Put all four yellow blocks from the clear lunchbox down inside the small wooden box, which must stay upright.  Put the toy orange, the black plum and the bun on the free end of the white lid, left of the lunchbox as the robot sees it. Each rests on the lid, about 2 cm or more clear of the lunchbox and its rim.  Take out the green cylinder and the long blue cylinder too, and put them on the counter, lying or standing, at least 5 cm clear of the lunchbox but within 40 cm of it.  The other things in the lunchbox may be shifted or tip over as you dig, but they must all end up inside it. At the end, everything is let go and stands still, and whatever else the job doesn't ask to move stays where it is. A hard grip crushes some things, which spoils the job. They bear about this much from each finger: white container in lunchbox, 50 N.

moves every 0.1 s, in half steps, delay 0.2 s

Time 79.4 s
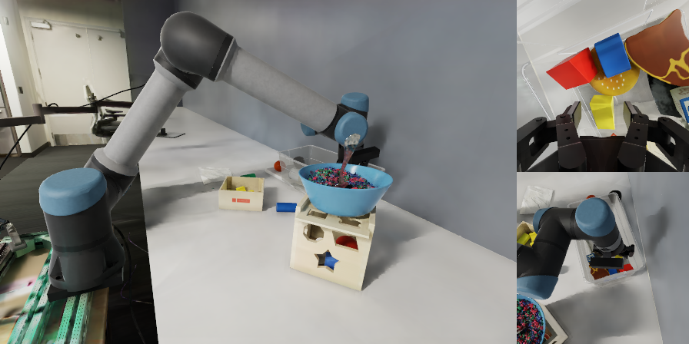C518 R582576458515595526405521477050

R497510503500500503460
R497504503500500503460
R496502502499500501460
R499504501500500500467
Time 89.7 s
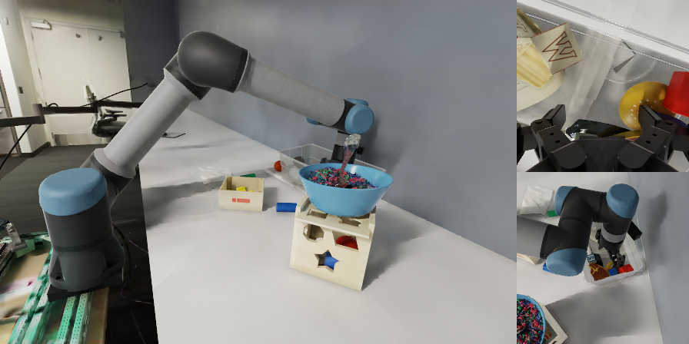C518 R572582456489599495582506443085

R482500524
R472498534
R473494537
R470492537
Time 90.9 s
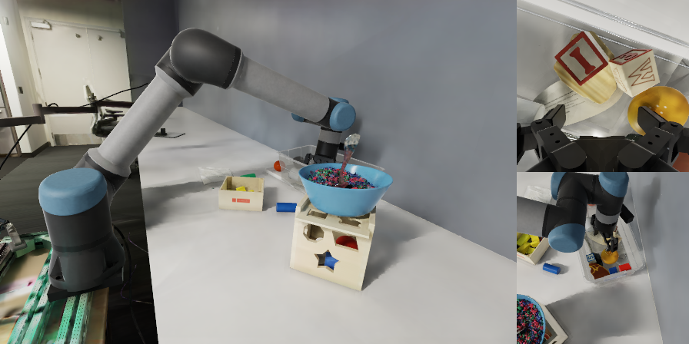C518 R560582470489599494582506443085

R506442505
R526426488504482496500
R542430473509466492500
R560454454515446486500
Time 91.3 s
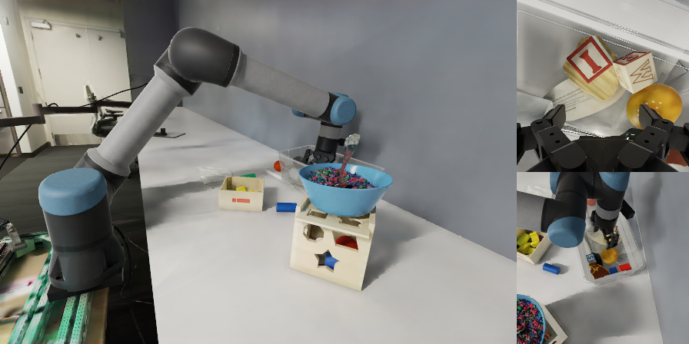C518 R561577470489599494582506444085

R566474446516442482500
R555490453512450484500
R538490467508466488500
R516490485502484494500
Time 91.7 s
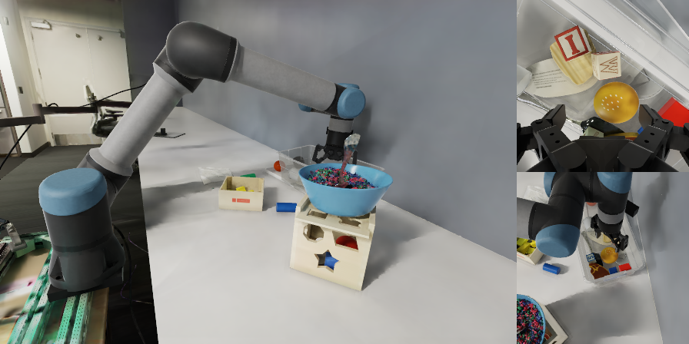C518 R570571463497600500596503472085

R507490493503494497500
R501490499
R503490500
R501490499
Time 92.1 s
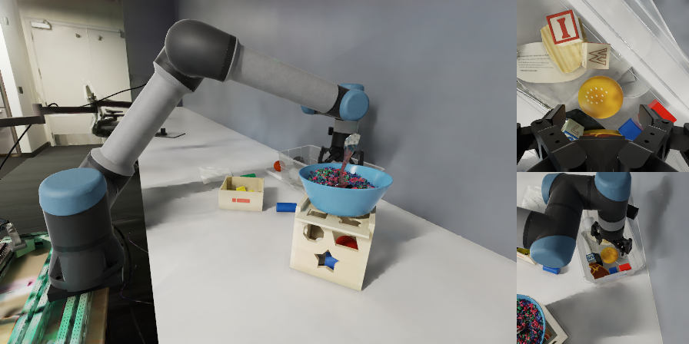C518 R574571460500600502599500483085

R501490499
R501494499
R503496500
hold
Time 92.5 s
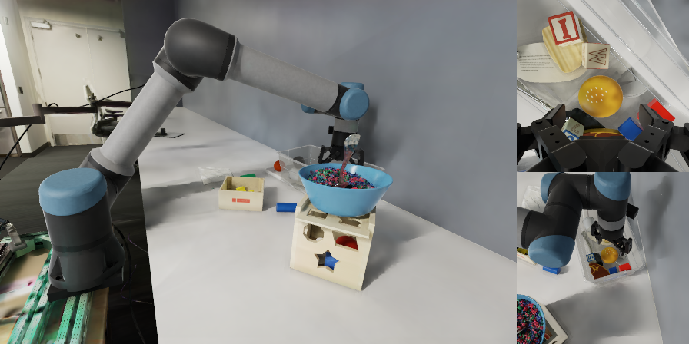C518 R574570460500600502599500483085

hold
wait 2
R497524500500502500500
R494546500497504500500
R494562500
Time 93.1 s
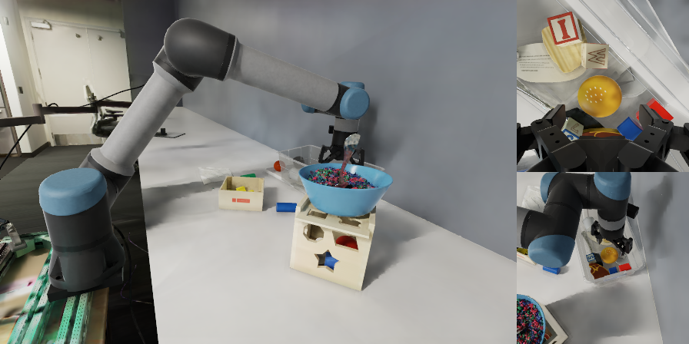C518 R574570460501600503598500483085

R496560502
R497554503
R497546503
R499534501
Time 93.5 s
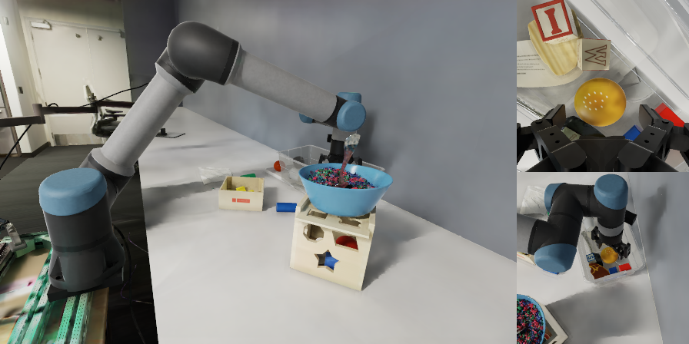C518 R573578459501600501598499481085

R496524502
R496514502
R496508502
R497506500501500501460
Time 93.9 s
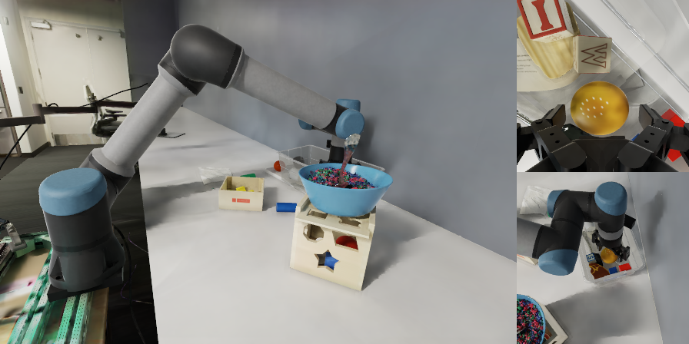C518 R574583460501600501598499481085

R497506500501500501460
R499506501500500500460
R499504501500500500460
R499504501500500500460
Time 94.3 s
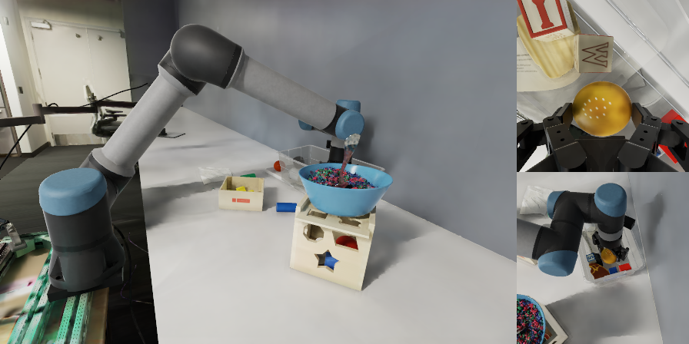C518 R573583459501600502598500481068

R499504501500500500460
R499504501499500501460
R499504501
R497486500
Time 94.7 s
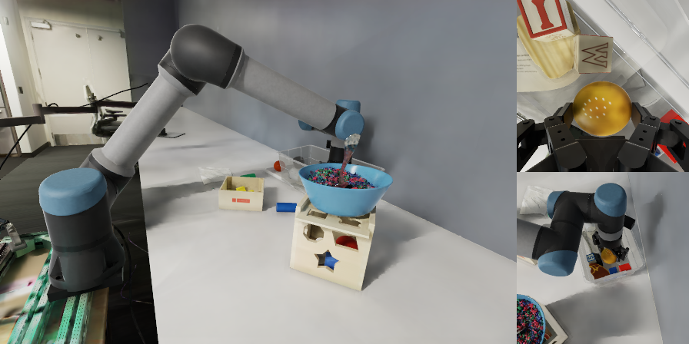C518 R573583460501600502598499481067

R497466500
R497434500
R500412500
R501416499
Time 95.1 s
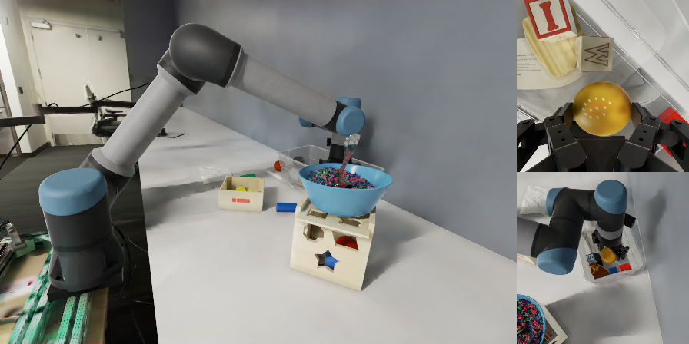C518 R573581459500600502598500481067

R501434499
R500466500
R501482501
R503492500
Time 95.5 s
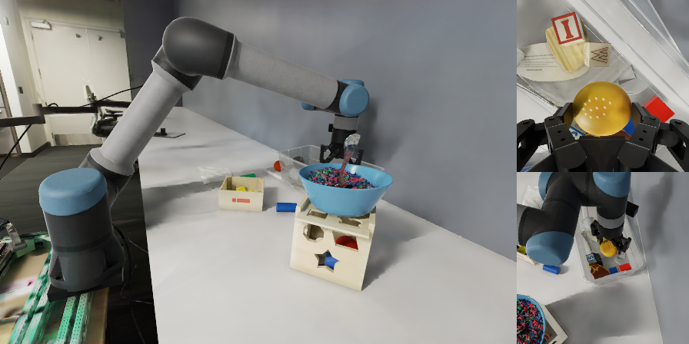C518 R573567459500600502598501481067

R503494500
R500496500
R500496500
hold
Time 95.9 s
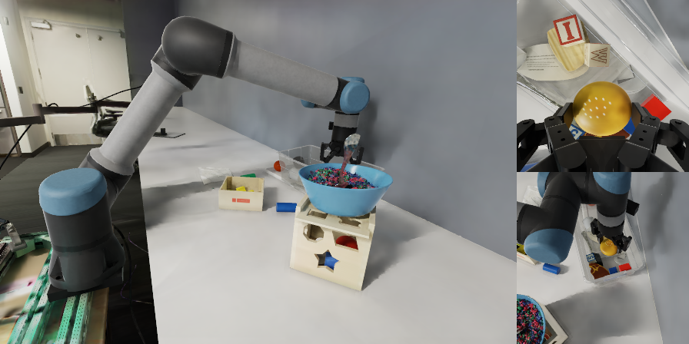C518 R573566459500600502598500481067

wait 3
R500472500
R500446500
R500402500
R499378499
R486390519500514497490
R476420540498526496490
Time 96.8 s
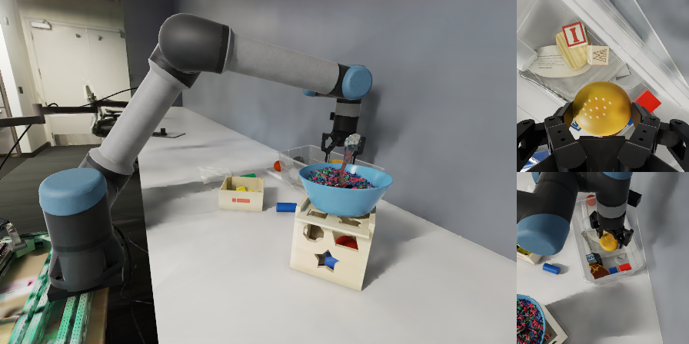C518 R573555459500600502598500481067

R455464578497548495490
R444482600497558495490
R431500618498568493490
R431500618499568492490
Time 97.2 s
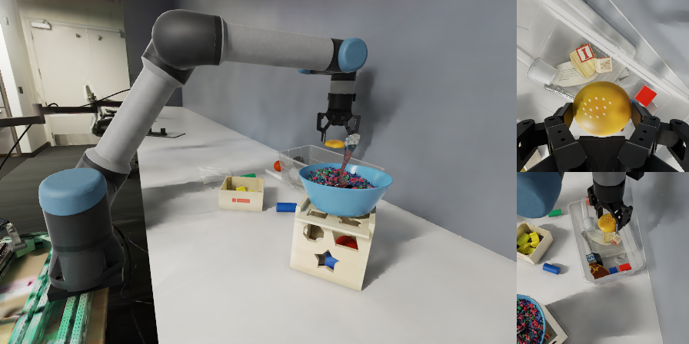C518 R568542468503600500593498462067

R431502618499570492490
R432500616499570492490
R434502617502570491490
R434506617502570491490
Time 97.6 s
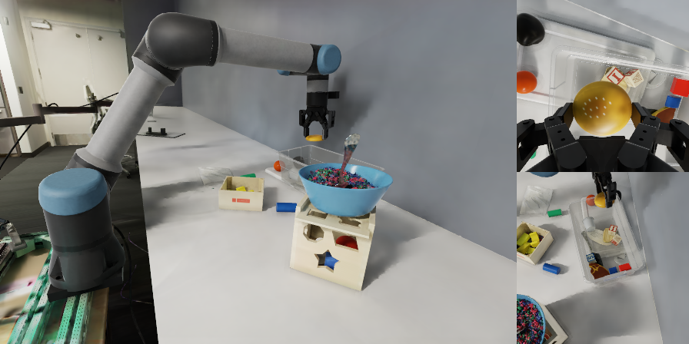C518 R555541490507600497568493427067

R433508615502566491490
R436508612502564491490
R453530586502550491490
R470554564502540494490
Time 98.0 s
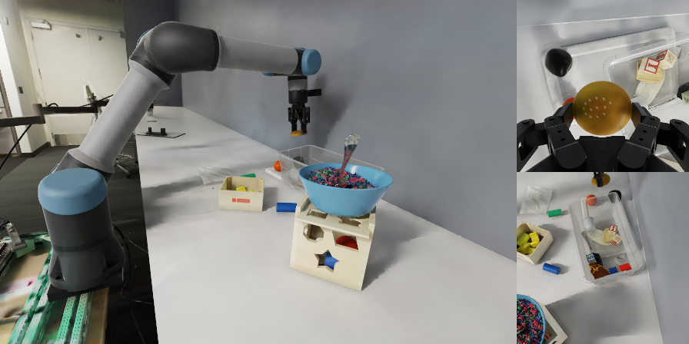C518 R543541511512599495530492405067

R496606526500520497490
R512640505500508500490
R521660489
R521656489
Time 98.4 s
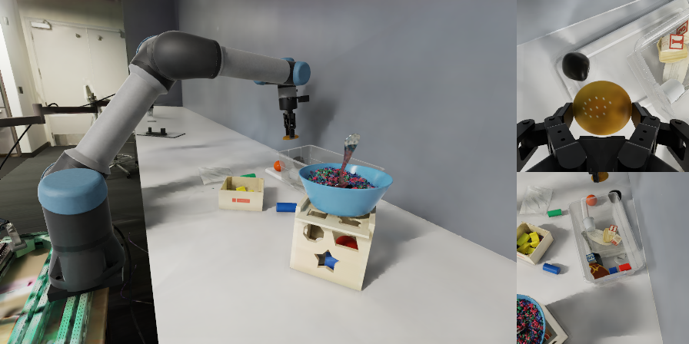C518 R538548521514599494508493401067

R516624490
R512598492
R508564494
R505554494
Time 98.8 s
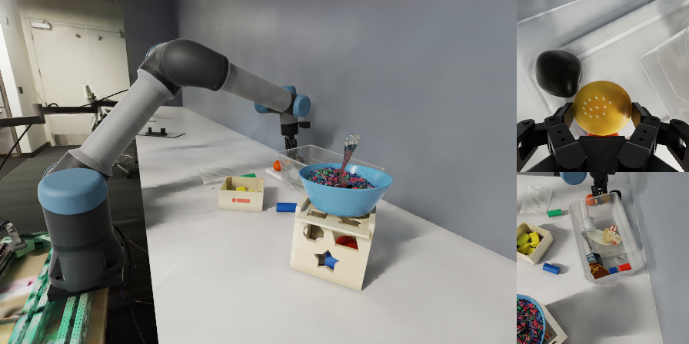C518 R541574519514599494508492401067

R503532497
R500522497
R500512497
R500512497
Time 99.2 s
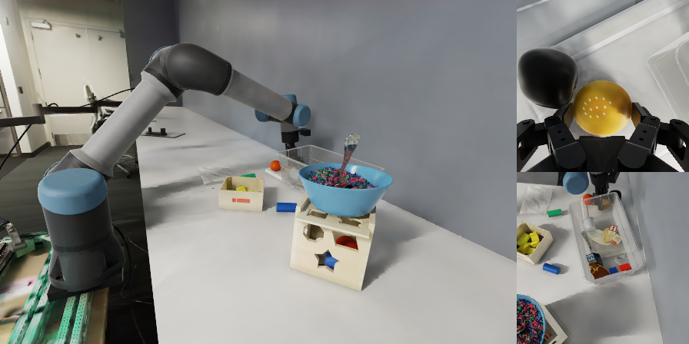C518 R542582519514599494508492401067

R500510497
R499510499
R500508500
R500506500
hold
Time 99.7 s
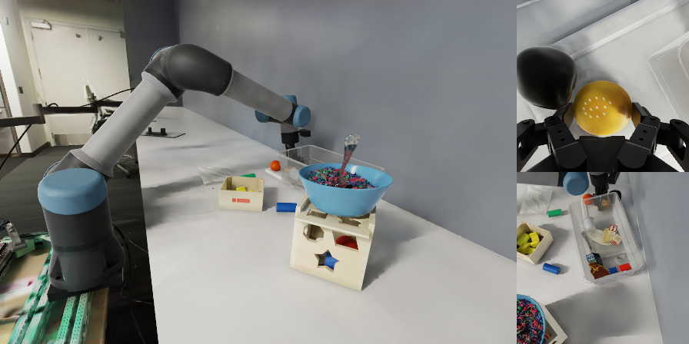C518 R542583519514599493508492401067

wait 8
R499506499499500501514
R499506499499500501514
R499506499499500501514
R499506499500500500508
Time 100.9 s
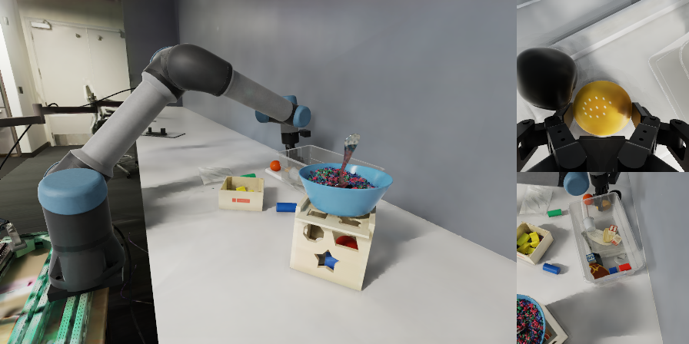C518 R542583519514599493508492401069

R497484500
R495462503
R489414506
R485384508
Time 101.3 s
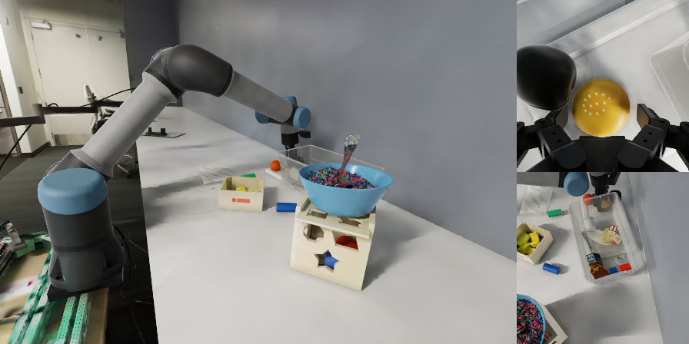C518 R542584518514599493508492401080

R482354511
R481344513
R481342513
R482348511
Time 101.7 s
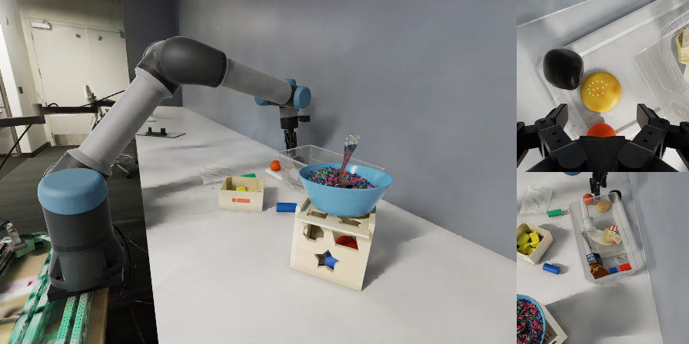C518 R539564520513599493508492401080

R501380501506500508500
R518408492511500518500
R529450485513500522500
R525476487511500518500
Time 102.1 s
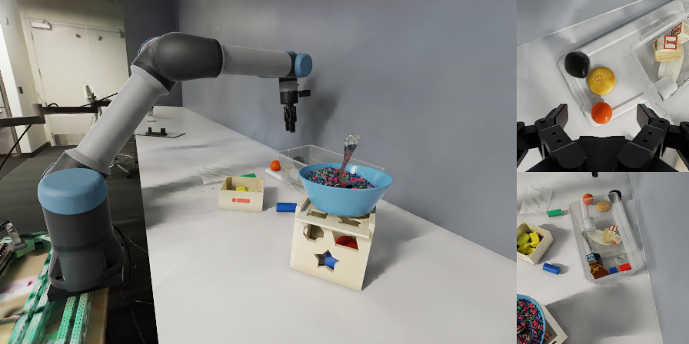C518 R538541521510599494509494401080

R515494492505500510500
R507494498
R501496501
R500496500
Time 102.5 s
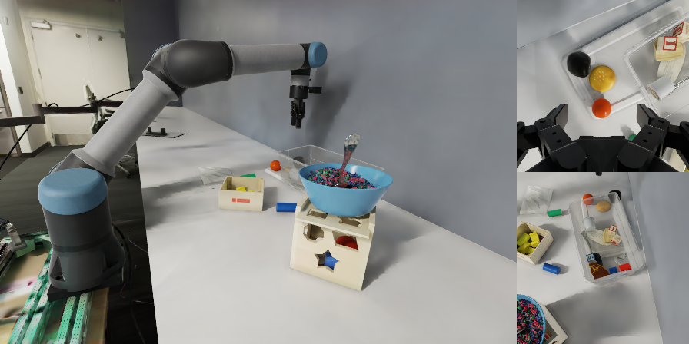C518 R542536519500600500509500400080

hold
R499496501
R499494501
R500496500
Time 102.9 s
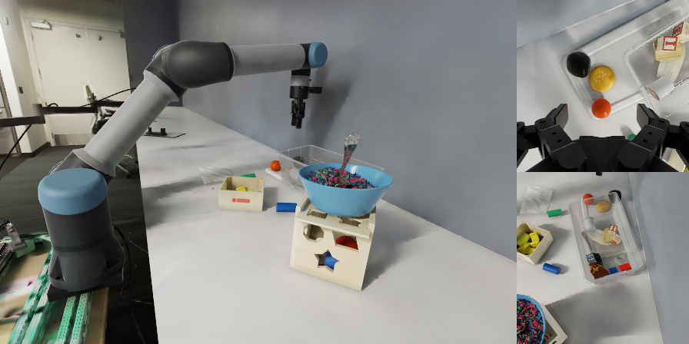C518 R542537519500600500509500400080

hold
hold
hold
hold
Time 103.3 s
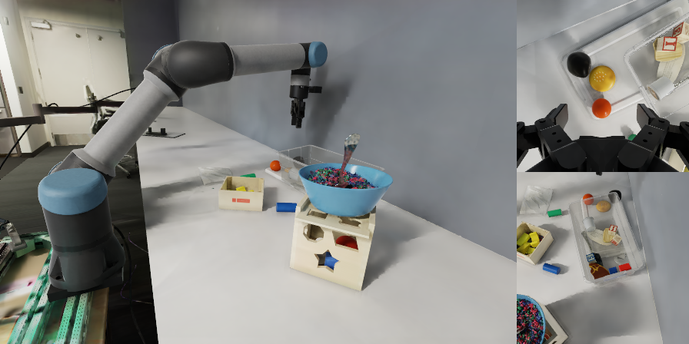C518 R542536519500600500509500400080

hold
hold
hold
hold
